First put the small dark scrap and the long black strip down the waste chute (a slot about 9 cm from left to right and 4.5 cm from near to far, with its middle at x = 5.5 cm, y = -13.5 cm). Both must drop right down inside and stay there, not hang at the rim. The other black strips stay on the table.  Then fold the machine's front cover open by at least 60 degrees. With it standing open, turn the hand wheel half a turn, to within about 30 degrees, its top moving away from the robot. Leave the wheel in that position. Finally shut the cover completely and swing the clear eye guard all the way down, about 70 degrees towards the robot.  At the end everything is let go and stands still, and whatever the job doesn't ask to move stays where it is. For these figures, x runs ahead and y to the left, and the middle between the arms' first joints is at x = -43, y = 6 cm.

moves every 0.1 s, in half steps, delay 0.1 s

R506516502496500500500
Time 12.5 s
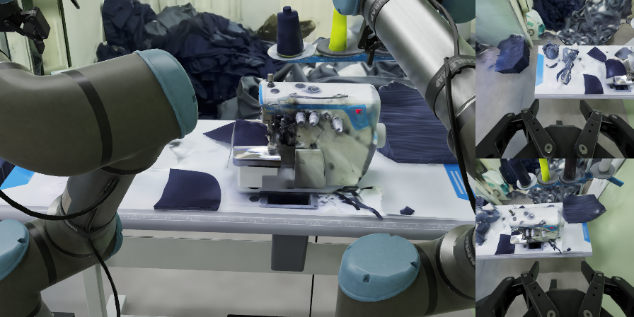C530 R571604518502590544600501493087 L389602529504588547600499494087

R510534506494498500500
R522570511485498500488
R526592515480496501488
R534616518474496500477
R536624519472496500488
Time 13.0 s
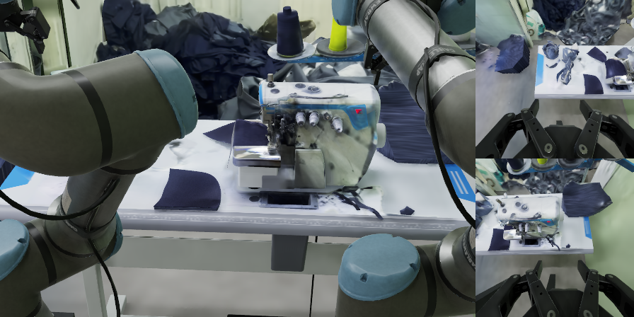C530 R575619520501594534600501495076 L389602529504588547600499494087

R539632520470496499478
R539630520471496501489
R543628522474496500486
R545628522478496502495
R546626525481496499500
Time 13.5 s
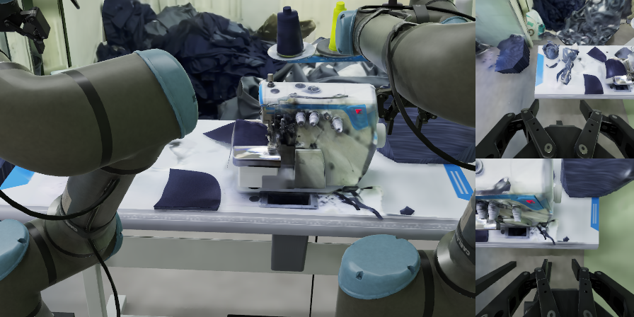C530 R584646525500599514600500497052 L389602529504588547600499494087

R548626526483496500500
R548620526485496500500
R546620525487496501500
R531606524491496501500
R521596522494498500500
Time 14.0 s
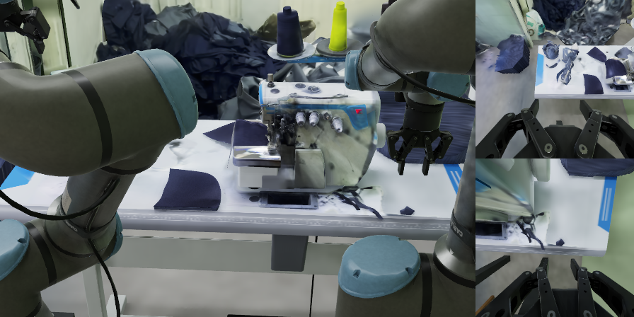C530 R595677531500600501600500501050 L389602529504588547600499494087

R512584518
R506584517
R501564513
R501548509
R500522504
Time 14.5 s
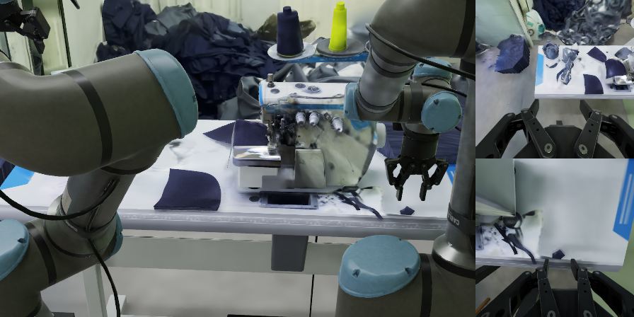C530 R596692535500600500600500501050 L389602529504588547600499494087

R501510503
hold
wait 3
R499512497500506500500
R500526496500510500500
R498532495500510500500
